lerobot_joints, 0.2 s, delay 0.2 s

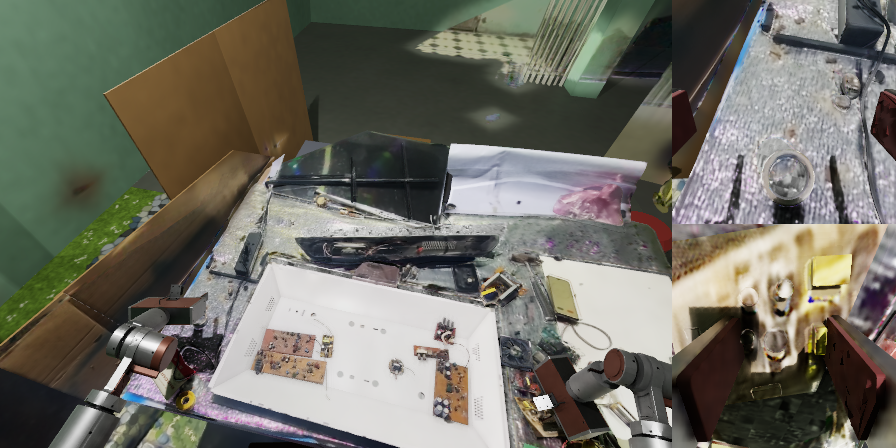R joints 90 -75 -68 -88 14 94 -117, 278 -524 24, 1 0 -100, 100 9 1, 38. L joints -82 -90 104 -100 16 46 -18, 556 412 114, 74 0 -68, -1 -100 -1, 84. Torso joints 140. Base. Camera 62 -2 922, 70 -1 -72, -1 -100 0
{"right_j1.pos": 90.4, "right_j2.pos": -75.4, "right_j3.pos": -67.9, "right_j4.pos": -88.0, "right_j5.pos": 13.5, "right_j6.pos": 93.5, "right_j7.pos": -116.8, "right_grip.pos": 46, "left_j1.pos": -81.6, "left_j2.pos": -90.2, "left_j3.pos": 103.5, "left_j4.pos": -100.2, "left_j5.pos": 16.0, "left_j6.pos": 46.3, "left_j7.pos": -17.9, "left_grip.pos": 100, "t1.pos": 140.0, "forward.pos": 0.0, "left.pos": 0.0, "turn_left.pos": 0.0}

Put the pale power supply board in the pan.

{"right_j1.pos": 90.4, "right_j2.pos": -75.6, "right_j3.pos": -68.5, "right_j4.pos": -88.2, "right_j5.pos": 13.3, "right_j6.pos": 93.5, "right_j7.pos": -117.0, "right_grip.pos": 0, "left_j1.pos": -81.6, "left_j2.pos": -90.2, "left_j3.pos": 103.5, "left_j4.pos": -100.2, "left_j5.pos": 16.0, "left_j6.pos": 46.3, "left_j7.pos": -17.9, "left_grip.pos": 100, "t1.pos": 140.0, "forward.pos": 0.0, "left.pos": 0.0, "turn_left.pos": 0.0}
